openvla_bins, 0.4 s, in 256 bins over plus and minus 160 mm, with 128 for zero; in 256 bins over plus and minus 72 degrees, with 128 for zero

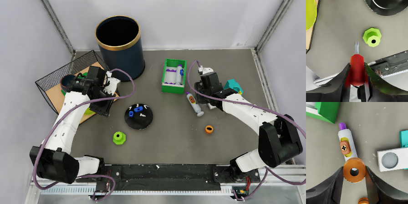R 233 -24 989, -9 -19 98, 99 -12 7, 38. L -207 46 870, 14 25 96, 91 36 -22, 22. Camera 965, -3 -48 -87

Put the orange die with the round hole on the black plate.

91 138 126 127 128 128 0 128 128 128 128 128 128 0
